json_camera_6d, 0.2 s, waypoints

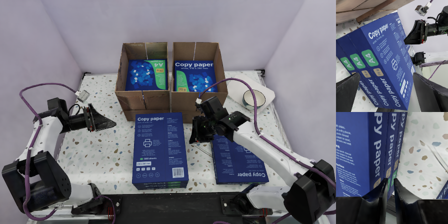R 102 118 768, -44 22 87, 90 8 43, 13. L -226 45 734, 89 -22 39, 37 -13 -92, 86. Camera 851, -2 -54 -84
{"right": {"position": [0.102, 0.118, 0.768], "rotation": [-0.030, -0.972, 0.233, 0.900, 0.075, 0.430], "gripper": 0.013}, "left": {"position": [-0.226, 0.045, 0.734], "rotation": [-0.258, -0.966, 0.035, 0.368, -0.132, -0.920], "gripper": 0.086}}

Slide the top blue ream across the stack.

{"right": {"position": [0.103, 0.124, 0.778], "rotation": [-0.022, -0.968, 0.251, 0.913, 0.083, 0.399], "gripper": 0.013}, "left": {"position": [-0.232, 0.058, 0.753], "rotation": [-0.356, -0.912, 0.203, 0.295, -0.316, -0.902], "gripper": 0.087}}
